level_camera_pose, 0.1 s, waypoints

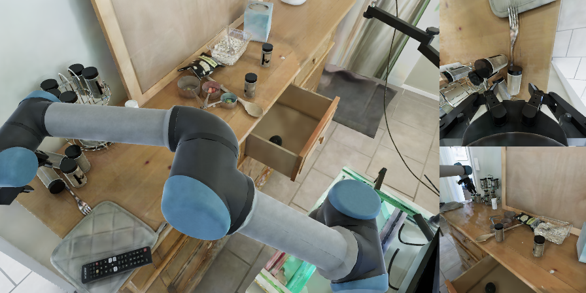R -499 692 444, 9 90 43, -58 40 -71, 72. Camera 1054, 0 78 62, 100 0 0
R375673361509590543442540429072

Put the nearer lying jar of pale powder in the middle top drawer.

R375673360508590543442539429072
